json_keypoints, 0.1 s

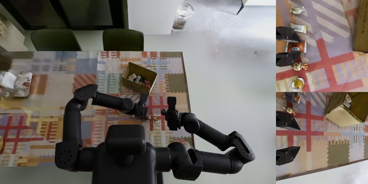R 288 -273 141, 42 -6 -90, -2 -100 5, 48. L 282 -90 22, 0 1 -100, -29 -96 -1, 27. Camera 30 -44 1237, 34 -2 -94, -2 -100 1
{"right": {"points": [237.4, -266.0, 249.9, 289.0, -238.6, 139.6, 287.7, -306.7, 143.2]}, "left": {"points": [282.0, -90.8, 142.4, 275.6, -112.4, 22.3, 289.2, -67.6, 22.6]}}

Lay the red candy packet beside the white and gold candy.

{"right": {"points": [237.5, -265.9, 250.0, 289.3, -238.1, 139.8, 288.0, -307.0, 143.4]}, "left": {"points": [282.0, -90.7, 135.1, 276.3, -110.5, 15.0, 288.7, -69.5, 15.3]}}
